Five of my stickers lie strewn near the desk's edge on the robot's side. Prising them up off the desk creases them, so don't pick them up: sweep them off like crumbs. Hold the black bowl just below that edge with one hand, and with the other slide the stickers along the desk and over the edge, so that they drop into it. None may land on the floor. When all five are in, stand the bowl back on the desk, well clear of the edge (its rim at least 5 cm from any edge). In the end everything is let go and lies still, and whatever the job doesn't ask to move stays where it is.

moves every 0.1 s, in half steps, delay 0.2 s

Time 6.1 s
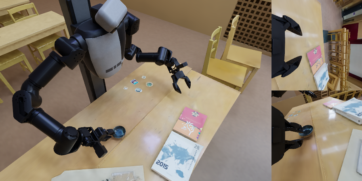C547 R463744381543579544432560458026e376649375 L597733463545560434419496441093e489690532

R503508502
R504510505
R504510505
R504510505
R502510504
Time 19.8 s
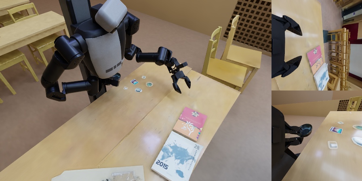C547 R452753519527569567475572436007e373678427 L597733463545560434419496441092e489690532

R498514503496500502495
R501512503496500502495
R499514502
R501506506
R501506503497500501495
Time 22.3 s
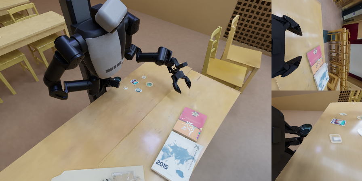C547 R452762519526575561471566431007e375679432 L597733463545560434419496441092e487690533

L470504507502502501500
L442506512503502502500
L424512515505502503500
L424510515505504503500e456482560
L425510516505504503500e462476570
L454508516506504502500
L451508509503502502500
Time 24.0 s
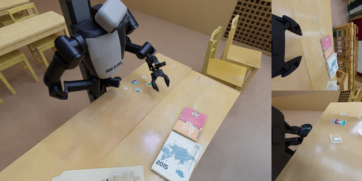C547 R452762519526575561471566431007e375679432 L556737472539568438417498445092e463675559

L451506509
L451506509503500502500e493466533
L439506513504502500500e490454541
L419510514505506503500
L450508511
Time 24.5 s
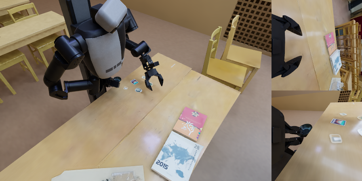C547 R452762519526575561471566431007e375679432 L542738475538570440415500447092e459666567

L451506509502502504500
L439504513505502503500e494456532
L421508515506502506500e495446537
L447506508
L449506510503504502500
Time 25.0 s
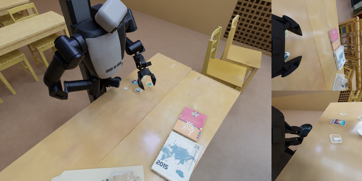C547 R452762519526575561471566431007e375679432 L527740479535574442414500448092e454656574

L440506511
L421510515504504505500
L446510513504502505500e504470517
L450506511503502502500e508472517
L439504510503504502500
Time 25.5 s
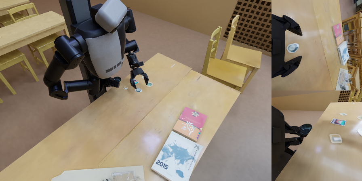C547 R452762519526575561471566431007e375679432 L513742482532576443413500451092e451646578

L420510517506504506500
L447508511
L449508510503502502500
L445506512504502500500
L436508514504502505500
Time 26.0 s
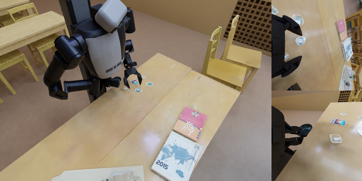C547 R452762519526575561471566431007e375679432 L500743484530578445412500452092e451639581

L450506511502502504500
L470504507
L473504504503502502500
L475502505
L475502505
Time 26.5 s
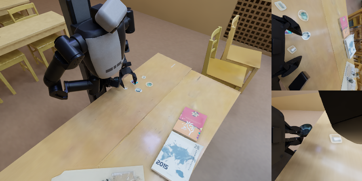C547 R452762519526575561471566431007e375679432 L489744487528580447411500453092e449634582

L480502506
L482502505
L483502504502502501500e508498505
L483502504e508498505
L484502502
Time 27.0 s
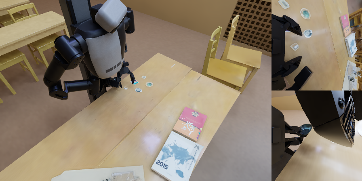C547 R452762519526575561471566431007e375679432 L484744488527581447411500454092e449633582

L492502502
L496502502
hold
hold
L499504502500500500483
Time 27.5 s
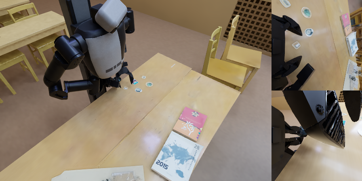C547 R452762519526575561471566431007e375679432 L482745488527581448411500454092e450633583

L499508502500500500483
L502512501500498500460
L504516500500496500468
L504516500500496500460
L504514500500498500470
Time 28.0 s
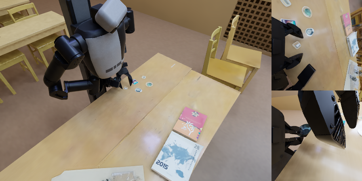C547 R452762519526575561471566431007e375679432 L482747489527581448411500454064e450633582

L504514500500498500473
L503514499500498500484
L503510499500498500492
L501510498
L501512498e511512502
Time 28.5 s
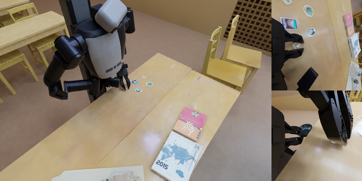C547 R452762519526575561471566431007e375679432 L482750489528581449412500453022e449636581

L501508498e511510502
L499504502
L498506503
L498506503
L498506503
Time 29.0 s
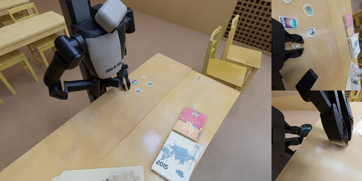C547 R452762519526575561471566431007e375679432 L483751488528581448412500452021e450637581

L497504505
L497504505
L497506505
L497504505
L497504505
L497504505
L497504505
L497504505
R503498495 L490504515
R508494491 L485504526503500502500
R511492486 L483506534505498503500
R510494488 L486504529505498503500
R503498492 L484504528505500503500
R500500496 L482506531506500502500
L482506531
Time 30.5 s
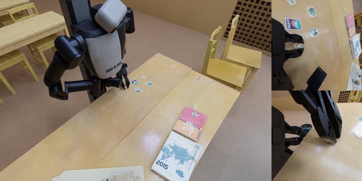C547 R454761518526575561471566431007e375679431 L480751493528582450413500451021e450634582

L482506531505500503500
L480506535507500504500
L483506534505500503500
L481506533505500503500
L482506536506502502500
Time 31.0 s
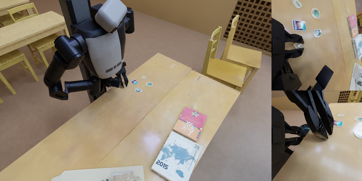C547 R454761517526575561471566431007e375679431 L477751498527583452413500451021e450630583

L481506533506502502500
L480506535507500504500
L482506536507500504500
L481506537507500504500
L482506536506500502500
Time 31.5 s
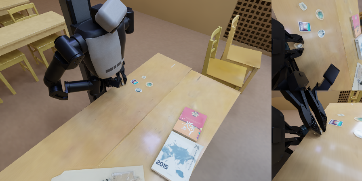C547 R454761517526575561471566431007e375679431 L474751504526585454413500451021e451626585

L480506535506500502500
L479506536505502503500
L479506539507502504500
L482506536507500504500
L480506535505500503500
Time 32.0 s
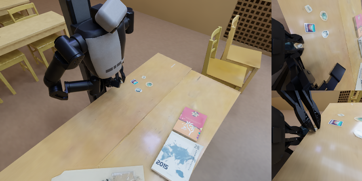C547 R454761517526575561471566431007e375679431 L470751511524587456413500451021e451622585

L500500500500500500500
L500500500
L503498499
L503498495
L505500492
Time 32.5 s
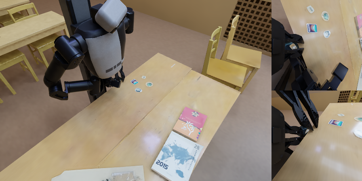C547 R454761517526575561471566431007e375679431 L469751512524587457413500451021e452621586

L505498492
L503498495
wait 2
L516484486498496499500
L531470477497492498500
L548476467493488496500
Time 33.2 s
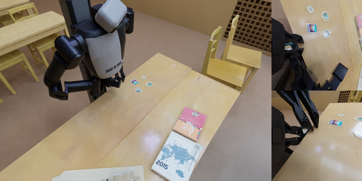C547 R454761517526575561471566431007e375679431 L470751511524587457413500451021e452621585

L560490463493484493500
L565496459493484493500
L566496457493484493500
L566494457491482492500
L563494458491482492500
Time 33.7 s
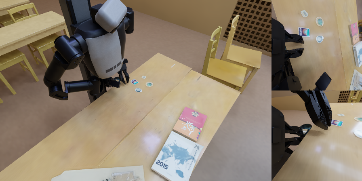C547 R454761517526575561471566431007e375679431 L482748503532584456419500441021e448625583

L563496458493484493500
L567496455493484493500e503554488
L566494457493484493500e511554490
L560494455493486493500
L554494461493486493500
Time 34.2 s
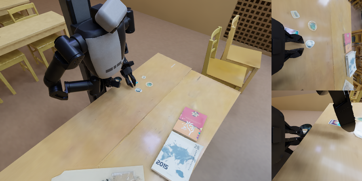C547 R454761517526575561471566431007e375679431 L498748494543579457429501430021e446636579

L546494466493488493500e514542490
L535496475495490497500e524536499
L525496480497496498500
L520496484497496498500
L519498486497494498500
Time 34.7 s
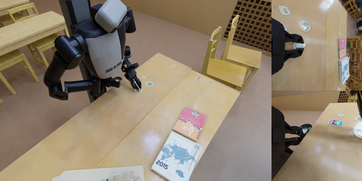C547 R454761517526575561471566431007e375679431 L509747486551575459436501423021e448646576

L518498488497494498500e519518503
L514498490e528516509
L513496487498500496500
L512498489498498496500
L514498490498496499500
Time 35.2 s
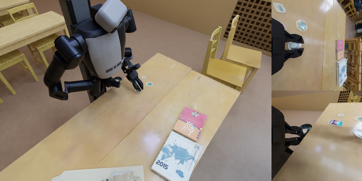C547 R454761517526575561471566431007e375679431 L513747483554574459439500421021e451650576

L512498493e517512504
L508496495e517506506
L502496497
hold
hold
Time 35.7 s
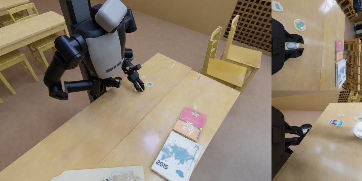C547 R454761517526575561471566431007e375679431 L515747482555573460441500420021e453653576

hold
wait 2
L497508501
L497514501
L498516503
L499514502498500499500
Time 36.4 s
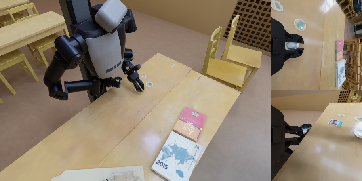C547 R454761517526575561471566431007e375679431 L515748482555573460441500419021e453653576

L499512502
L500514500e515508503
L502512497e518512502
L501508498
L498504499
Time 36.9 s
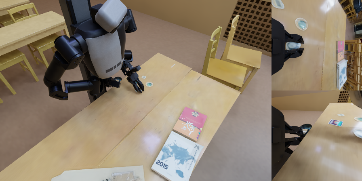C547 R454761517526575561471566431007e375679431 L515751483555573459441500419021e454654576

L497504501
L499504502
L499504502
L499504502
L499504502
L499504502
L496504502
L496504502
L496504502
L496504502
L496504502
L487504508
R500502500 L477504516503500502500
L470504521504502505500
R500504500 L469504523504502505500
